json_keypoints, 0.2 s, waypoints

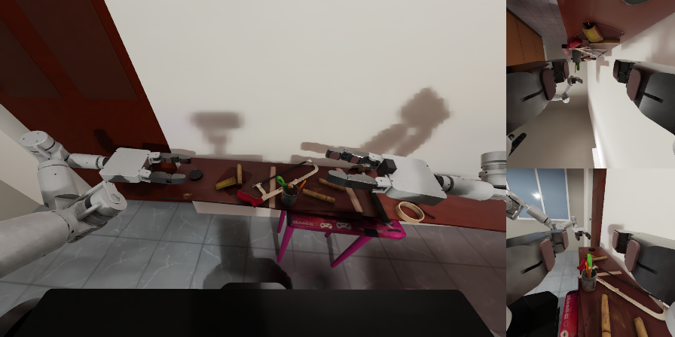R 459 -254 263, 29 96 -1, 96 -29 -1, 101. L 562 291 136, 8 -98 -20, 100 8 5, 101. Base. Camera 59 0 633, 71 0 -70, 0 -100 0
{"right": {"points": [423.9, -368.9, 263.3, 400.6, -236.6, 262.9, 516.4, -271.5, 262.1]}, "left": {"points": [552.1, 408.5, 160.0, 622.6, 295.9, 138.8, 501.6, 286.8, 133.0]}, "base": [0.0, 0.0, 0.000]}

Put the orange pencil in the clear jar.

{"done": true}
